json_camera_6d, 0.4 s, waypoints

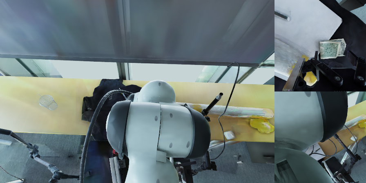R 60 168 995, -6 53 84, -86 40 -31, 78. Camera 1029, 0 -50 -87
{"arm": {"position": [0.060, 0.168, 0.995], "rotation": [0.504, 0.747, -0.435, -0.862, 0.399, -0.312], "gripper": 0.078}}

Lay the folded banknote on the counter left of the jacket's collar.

{"arm": {"position": [0.059, 0.191, 1.034], "rotation": [0.503, 0.711, -0.492, -0.863, 0.384, -0.327], "gripper": 0.078}}
